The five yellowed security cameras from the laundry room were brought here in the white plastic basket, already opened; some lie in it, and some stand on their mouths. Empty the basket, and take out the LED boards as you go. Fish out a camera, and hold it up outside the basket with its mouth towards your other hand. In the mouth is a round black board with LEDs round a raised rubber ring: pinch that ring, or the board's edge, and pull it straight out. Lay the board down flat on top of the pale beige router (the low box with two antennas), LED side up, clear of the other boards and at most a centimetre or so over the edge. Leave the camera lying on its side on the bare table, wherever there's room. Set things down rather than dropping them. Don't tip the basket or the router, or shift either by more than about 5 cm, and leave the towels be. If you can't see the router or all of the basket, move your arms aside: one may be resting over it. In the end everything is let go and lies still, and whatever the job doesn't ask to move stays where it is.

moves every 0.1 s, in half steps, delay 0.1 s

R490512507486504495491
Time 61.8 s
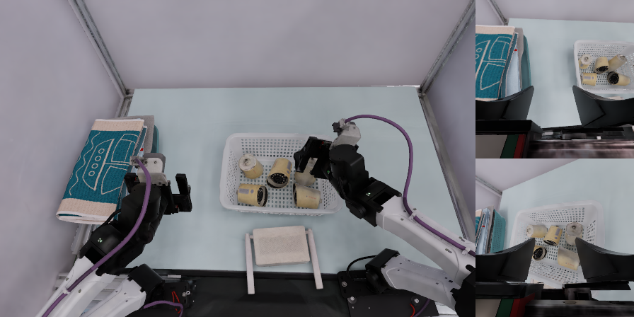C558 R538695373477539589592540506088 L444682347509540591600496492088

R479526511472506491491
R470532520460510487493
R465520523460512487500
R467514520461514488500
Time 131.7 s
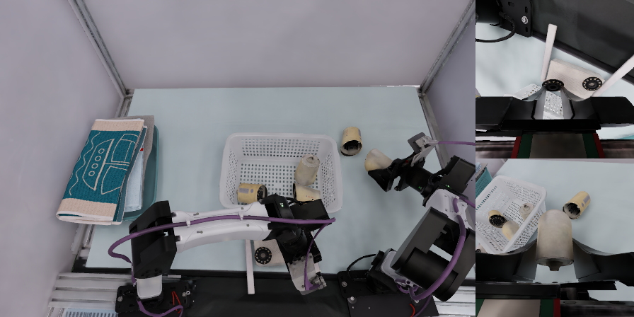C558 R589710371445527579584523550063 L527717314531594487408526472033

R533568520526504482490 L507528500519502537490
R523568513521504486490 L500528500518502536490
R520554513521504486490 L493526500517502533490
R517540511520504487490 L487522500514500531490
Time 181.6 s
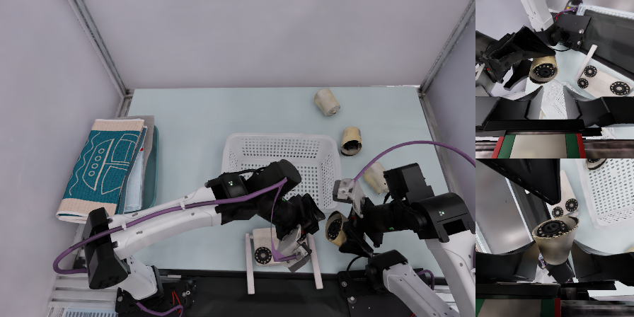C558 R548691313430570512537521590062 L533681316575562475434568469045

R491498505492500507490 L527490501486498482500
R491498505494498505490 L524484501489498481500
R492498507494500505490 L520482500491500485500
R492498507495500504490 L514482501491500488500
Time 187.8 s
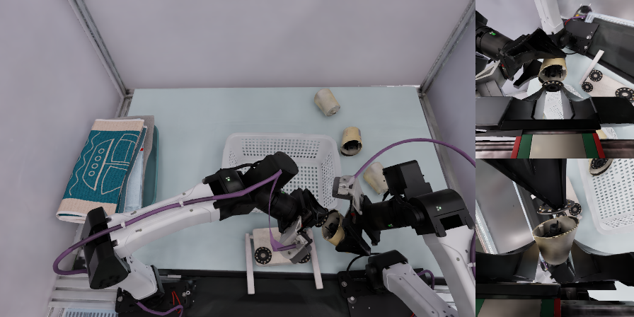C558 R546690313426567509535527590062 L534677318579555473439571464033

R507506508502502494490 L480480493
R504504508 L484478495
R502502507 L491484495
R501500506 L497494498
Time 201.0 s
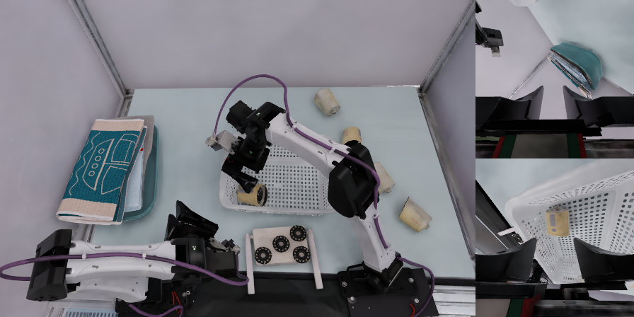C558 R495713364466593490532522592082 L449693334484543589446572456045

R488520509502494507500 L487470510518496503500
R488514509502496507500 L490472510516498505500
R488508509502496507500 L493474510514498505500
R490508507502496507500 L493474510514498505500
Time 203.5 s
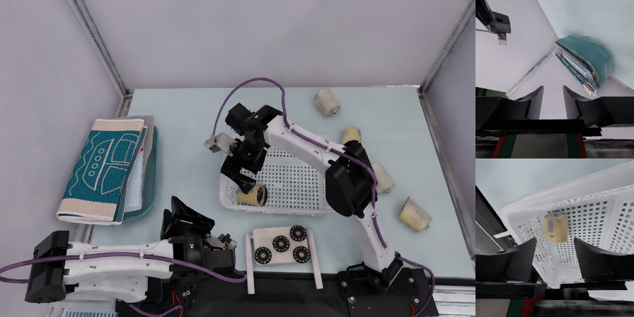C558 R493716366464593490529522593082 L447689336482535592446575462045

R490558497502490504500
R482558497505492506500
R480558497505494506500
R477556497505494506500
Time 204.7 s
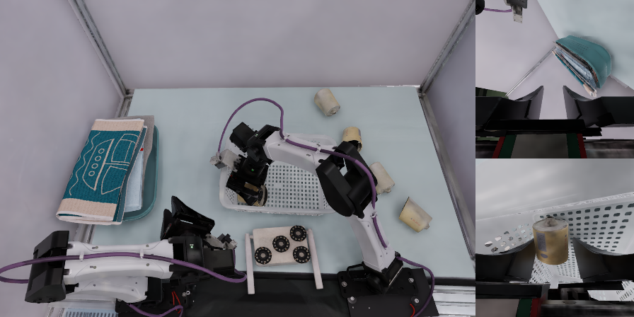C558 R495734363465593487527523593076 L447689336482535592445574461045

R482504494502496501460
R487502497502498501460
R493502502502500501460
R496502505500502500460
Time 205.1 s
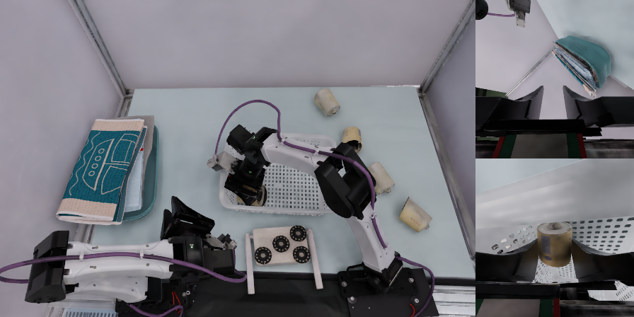C558 R493734362465593487525523594063 L447690336482535592446574461045

R498502506500502500460
R498502506502500501460
R500472507499502502490
R504442508499504502490
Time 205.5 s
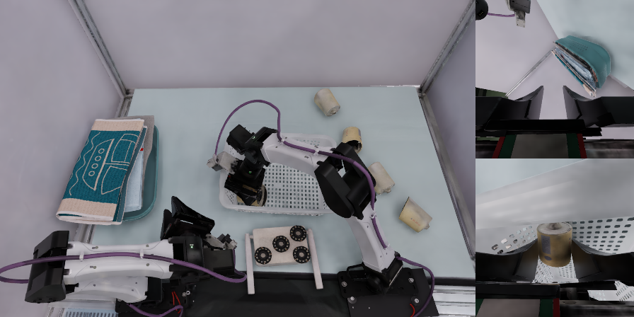C558 R493734362465593487525523594063 L447690336482535592446574461045

R505414509499506502490
R512422501
R525414491493512502490
R541408483488520503490
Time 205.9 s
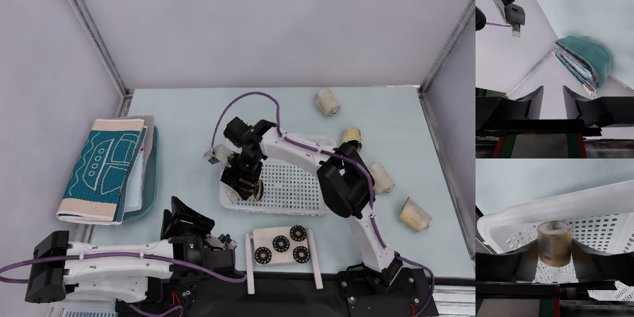C558 R491728364463592489525522594063 L447690336482535592446574461045

R549386482486528505490
R539386492494524508490
R533370490495530514490
R528368484492532514490
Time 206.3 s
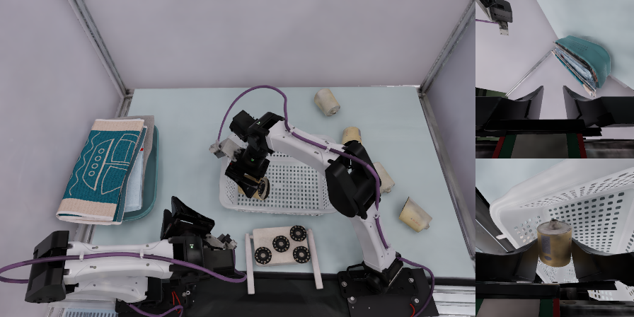C558 R495720363463592487535527590063 L447690336482535592446574461045

R529382479489532511490
R510388480487540513490
R494398478485546513490
R467414474482550517490
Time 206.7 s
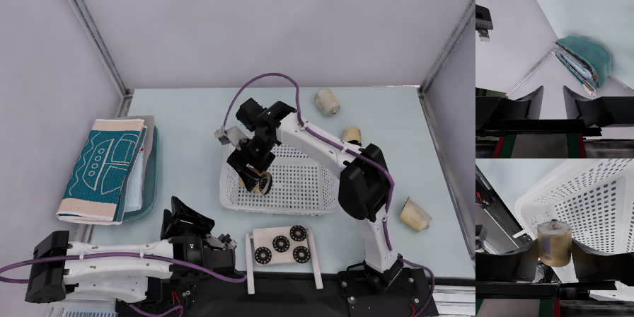C558 R496709361457590489546533582063 L447690336482535592446574461045

R444424475481554518490
R426434478483556519490
R403436481484554521490
R393438491487554523490
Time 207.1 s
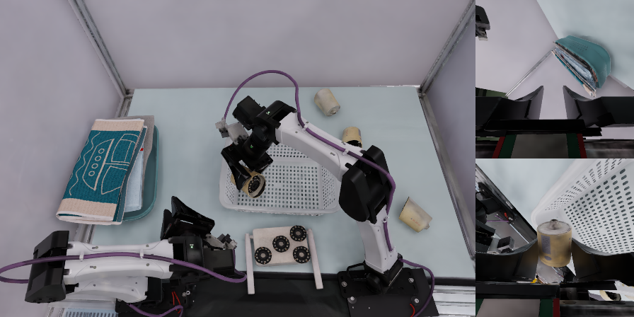C558 R490705358452587491564542565063 L447690336482535592446574461045

R392448503486556522490
R424468510488544516490
R427482517489546511490
R423482519489548511490
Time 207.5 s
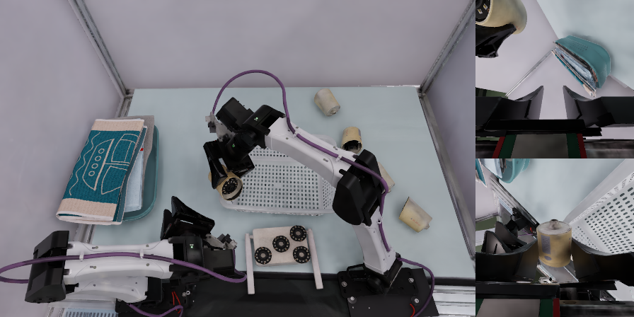C558 R475700356444583495572552547063 L447690336482535592446574461045

R431474520494540511490
R421470520495540514490 L511500509499502502500
R423468522495542514490 L521498516499504504500
R433470524496540512490 L524498518
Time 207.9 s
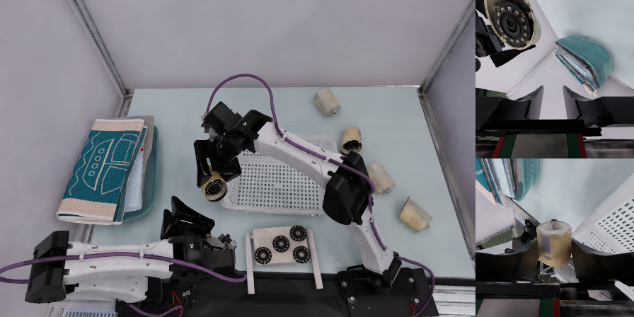C558 R465701357441581499577556530063 L447690336482535592445574461045

R435472523496538512490 L528496519500506503500
R443474522497534510490 L529496518502506504500
R446472524500532510490 L529496518502506504500
R453472522500528510490 L526496515503506502500
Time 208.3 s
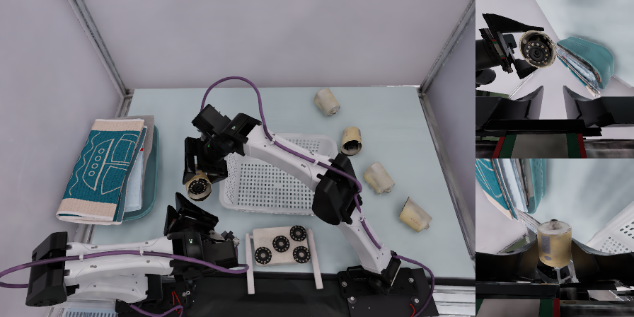C558 R455700358440580504579559515063 L449690339482535592443572461045

R463472519501524508490 L525496514503506502500
R474472518504518508490 L518496509
R485472516505514506490 L519494512
R493474515506510505490 L519494512
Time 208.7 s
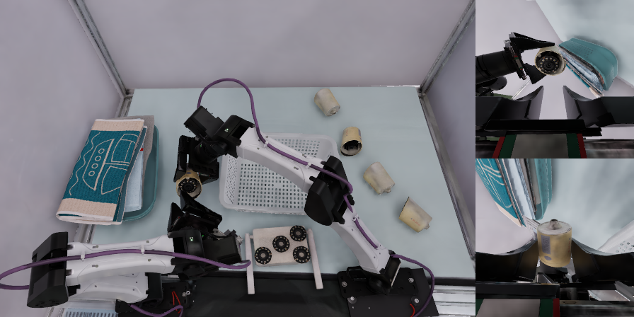C558 R450700359439579507579561506063 L451689340483535592440571462045

R495472514509508505490 L522494514503504502500
R496474512509506505490 L523494515
R496476512509506505490 L523494515503504502500
R495476509508504506490 L520496513
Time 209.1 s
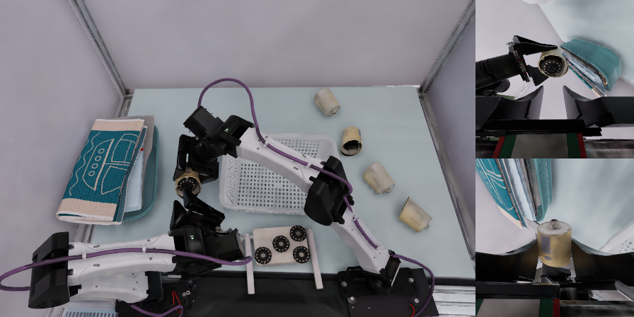C558 R450700359439579509579561504063 L453689342483535592439570462045

R497476508506502505490 L517496508
R496476505506500505490 L514496505
R499478502 L509494505
R501486498 L508496503
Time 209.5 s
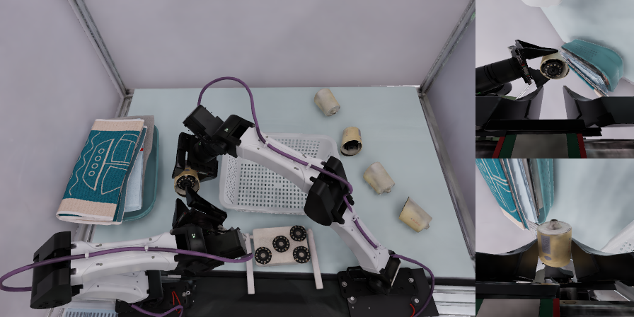C558 R449699361438578512579562504063 L455689343483535592437569463045

R502492497 L508496503
R502492497 L506496502
R502492497 L503496502
R502492497
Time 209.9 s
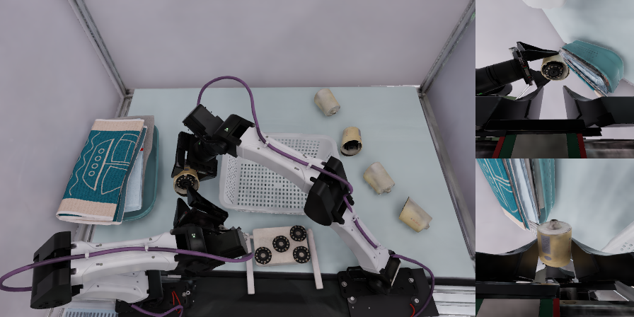C558 R449698361438577512578562505063 L455689343484535592438569463045

R502492497
R502492497
R504492498
R504494498
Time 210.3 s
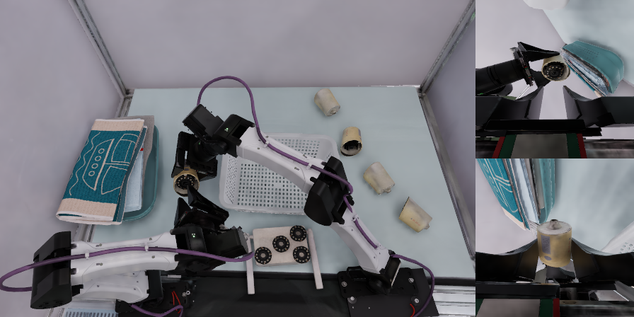C558 R449698361438577512578562505063 L456689343485535593438570464045

R504496498
hold
R501508498
R501512498
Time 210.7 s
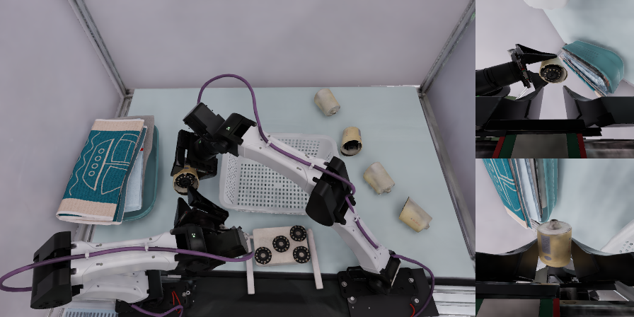C558 R449696361437576513577563505063 L456689343484534593438570464045

R501512498
R501512498
R501512498
R501510498
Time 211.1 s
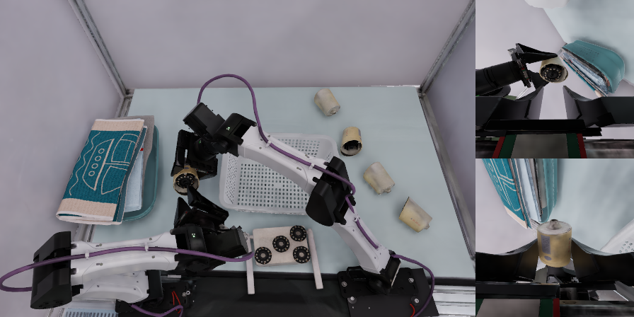C558 R449696361437577513578563505063 L456689343484534593438570464045

R500508500
R500506500
R500504500
R500504500
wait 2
L499506512503504500500
L497510520506506499500
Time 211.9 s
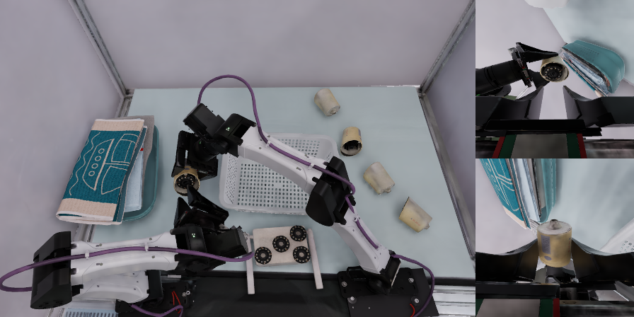C558 R449697360437577513578562505063 L456689343484534593438570464045

L499514522507506498500
L504514521507508500500
L514512521506508499500
L511514521504508501500
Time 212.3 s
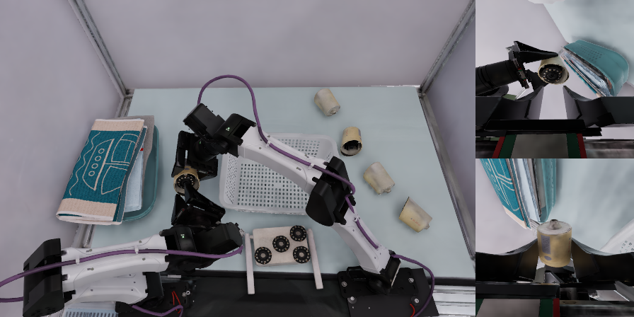C558 R449697360437577512578563505063 L454690346486531594438571467045

L511512519504506498500
L512512517502506497500
L512514517500506497500
L512516517498506499500
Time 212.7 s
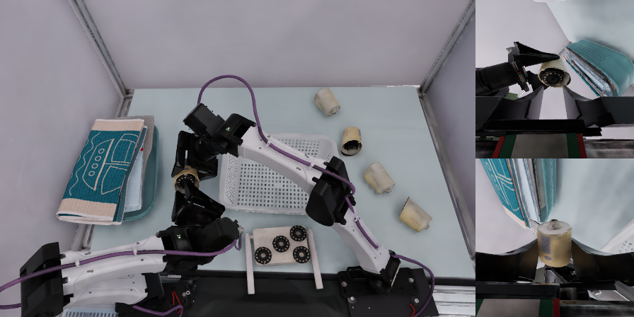C558 R449697360437577512578563505063 L453690349486528595438572469045

L510516513497508498500
L514518508495508496500
L515518504495510496500
L516518502495508496500
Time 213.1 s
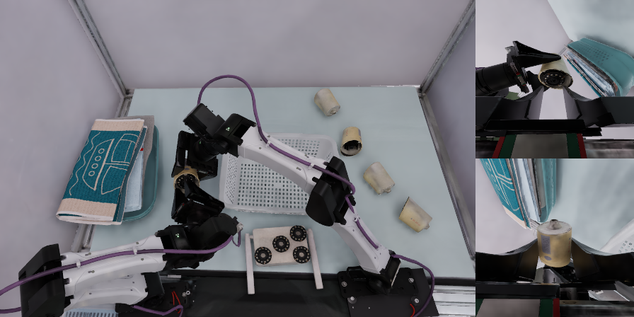C558 R449697360437577512578563505063 L453689350485526595437572470045

L514520501494508498500
L513520503492508497500
L512520501494508498500
L510516500496506499500
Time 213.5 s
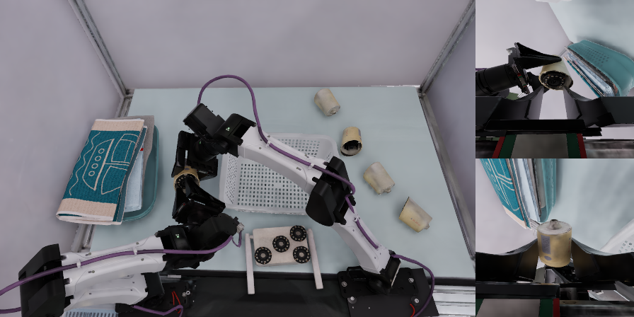C558 R449697360437577512578563505063 L454690350487527595437572470045

L506508499
hold
hold
hold
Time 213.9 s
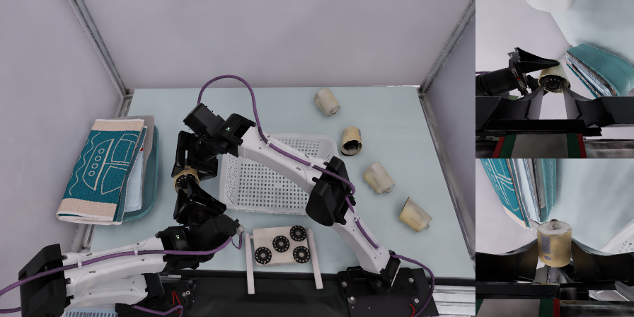C558 R449697360437577512578563505063 L454692350489529595437572470045

hold
L500500507
L499502514
L499504522
L496508525
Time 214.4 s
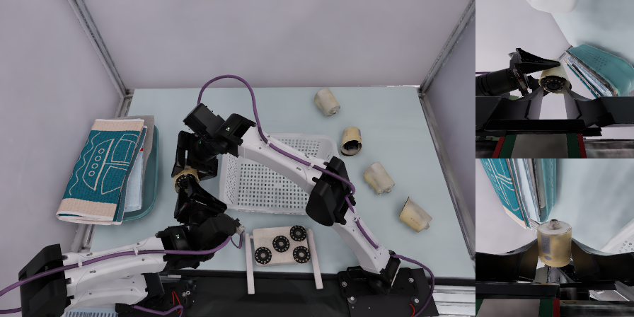C558 R449697360437577512578563505063 L455692351489529595437572471045

L498506519
R498502496 L499504512
R499500492 L500502507
R497500490 L498502506
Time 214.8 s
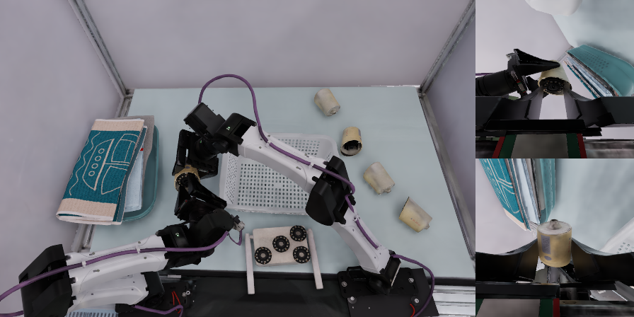C558 R450697362438577514578562505063 L455693353489529595437572471045

R497498490 L498502503498500499460
R497500490 L498502503498500499460
R499498489 L498502503498500499466
R497498488 L499500502500500497468
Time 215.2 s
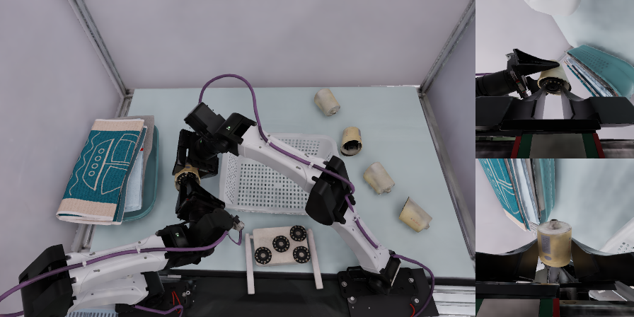C558 R450697362438577514578562505063 L454693354489529595437572471033

R497498488 L499500502500500497468
R497498488 L499500502501500498468
R497498488 L500496490
R497498488 L503492477
R497498488 L504486462
R496496489 L501482453
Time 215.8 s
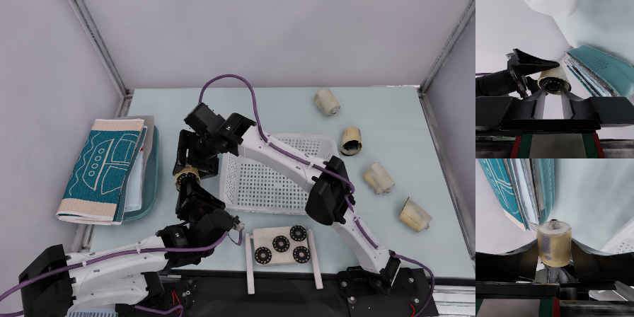C558 R450697362438577514578562505063 L455693353489529595437572471033

R496494499 L499476452
R496492512505504504490 L500474454
R496490525509506505490 L500472460
R496492535512510504490 L503472467
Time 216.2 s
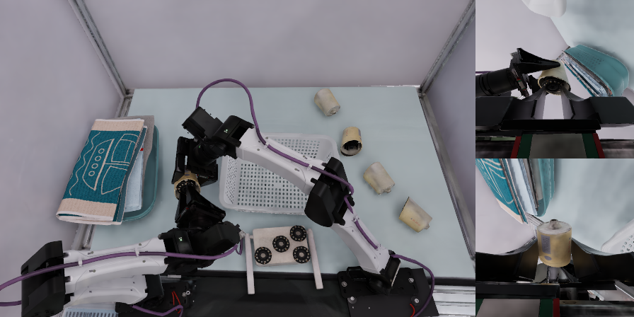C558 R450698356438579505579561505063 L455693347489531595438572469033

R499492544514512505490 L502470471
R499490544512512504490 L499470474507496498490
R503496532509510502490 L490472477507494500490
R507500520504508498490 L487470477509492502490
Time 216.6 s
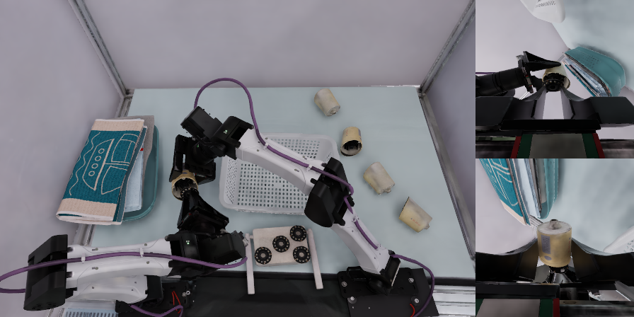C558 R448697357437577509577563507063 L457692343491533594437571469033

R509500515 L486470482510494503490
R508500509 L487470487512494501490
R508500503 L488470493512496501490
R505500496 L491468495513496500490
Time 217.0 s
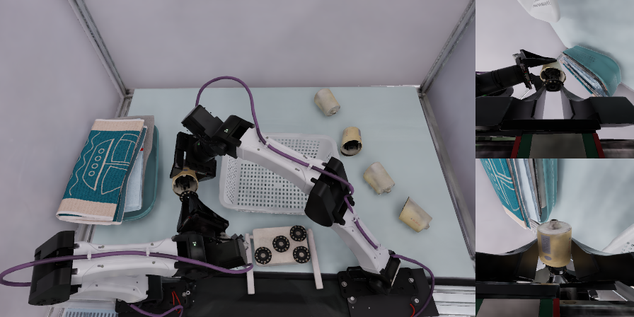C558 R448697360437577513578563506063 L457693340490534593437571467033

R502500494 L494468498513498500490
R503500492 L494468498513498500490
R503500492 L496472499512498501490
R503500492 L496478499509498502490
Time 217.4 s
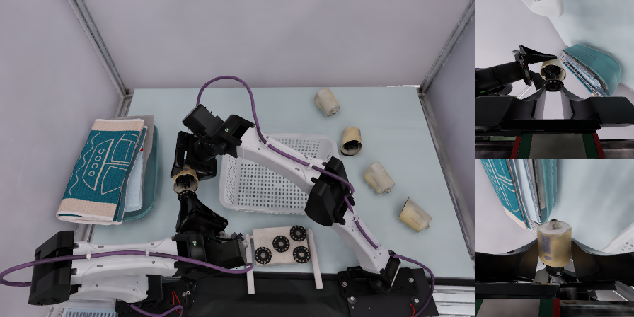C558 R449697361437577513578563505063 L456691340489532594438572468033

R503500492 L496486499506500502490
R503500492 L498494499
R502500494
R502498494
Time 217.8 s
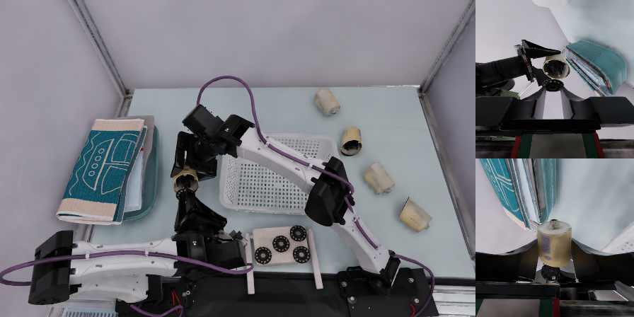C558 R449697360438577513578562505063 L456688340488529595438573470033

R501498496
R499498494
R498496496
R498496496
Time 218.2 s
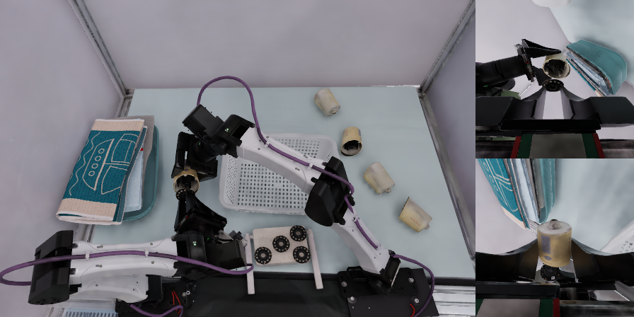C558 R449698360438577512578562505063 L456688340488528595438573470033

R500496497
L500504500
L500504500
L500504500
L500504500
L500504500
L500504500
L500504500
hold
L500504500
R530496508501498498490 L500502490493504502490
R559496515502498494490 L501500483486508505490
R583492523506498492490 L504496475481510505490
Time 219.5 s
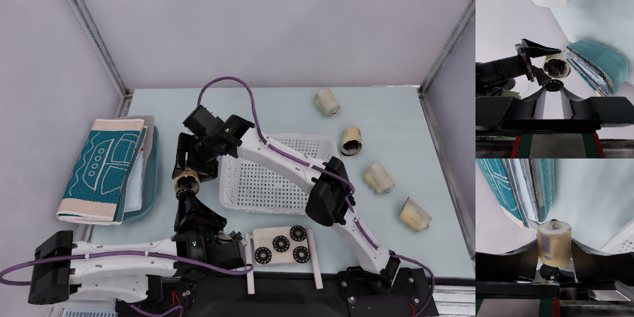C558 R451698359439579511579561504063 L456688340489529595437572471033

R567484531508498496490 L500494480480506503490
R570486534509496495490 L503492480480506500490
R571496529508494493490 L501496478479506501490
R587510524507492488490 L504496475475508503490
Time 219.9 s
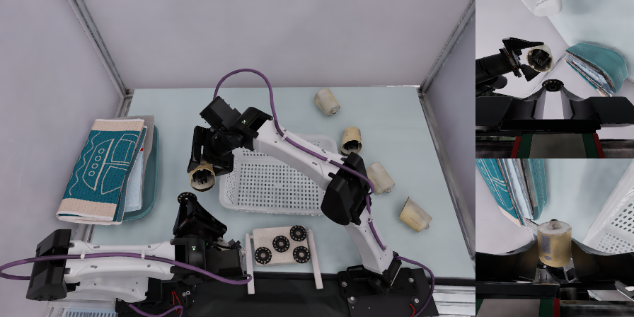C558 R462695363441579513580559505063 L457688337493535593432567470033

R573512520504494488490 L503496480479506501490
R575504524506494489490 L506498482479506501490
R576502523506494489490 L507502480478506503490
R590508521505492486490 L514502478475508503490
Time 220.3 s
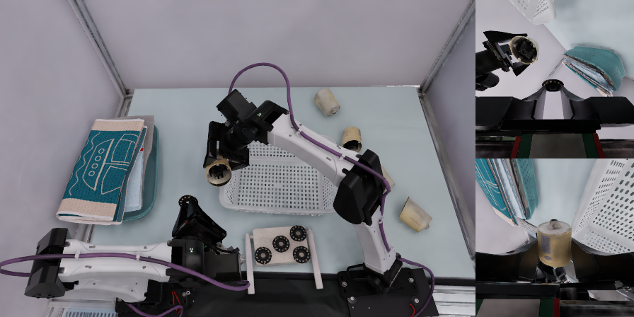C558 R473694366444581515583556507063 L458688334496543590429563467033

R577510518503494487490 L513500483478508503490
R580508521504494488490 L515504484478508506490
R579510518503492487490 L518510486475510509490
R592514518502492484490 L525510484474512508490
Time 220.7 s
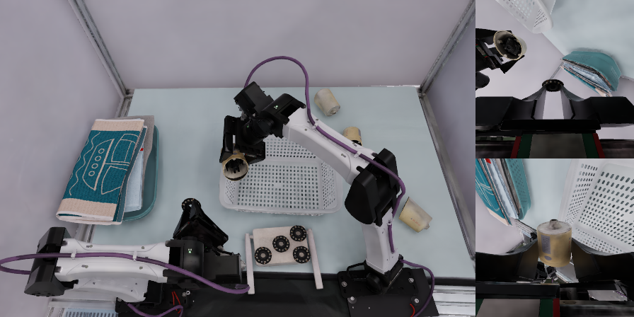C558 R484693369447583516585553509063 L460688332499551586428559465033

R576510516503494487490 L523508487480510507490
R579512515503494487490 L530512488477510507490
R582514515501492486490 L534516488477512507490
R592516518501492486490 L543518487474512508490
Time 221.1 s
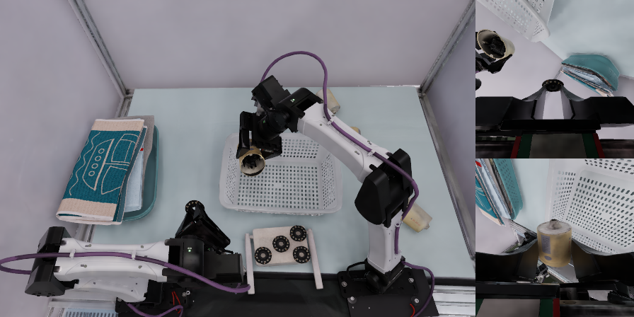C558 R494693372450585518586549510063 L462689331501557582424554463033

R579516518500494487490 L536514490479512504490
R582516515500492487490 L539514492478510503490
R580516511500490487490 L539516492475510503490
R590518514499490484490 L546518493472512504490
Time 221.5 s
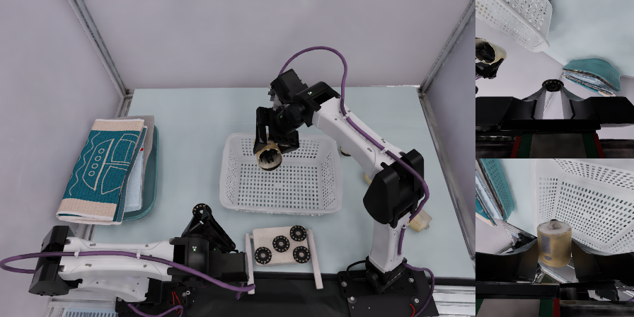C558 R507693376454586519589545512063 L466692329503565576419546464033

R577518511498492486490 L540516493478510503490
R579518513498492486490 L542518492478510503490
R581520509498492486490 L542518492476512502490
R593522513498492486490 L549518492473512502490
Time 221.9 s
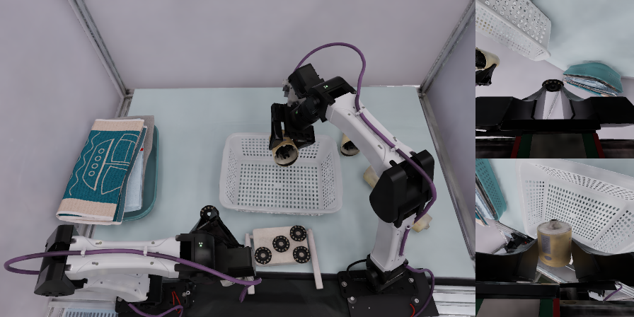C558 R518693379457588521590541514063 L471695328504572570416540464033

R580520511497494488490 L540514493477510500490
R580520511497492488490 L543514493477510500490
R578522510498490486490 L545518491476512502490
R590524511498490486490 L549520492473512502490
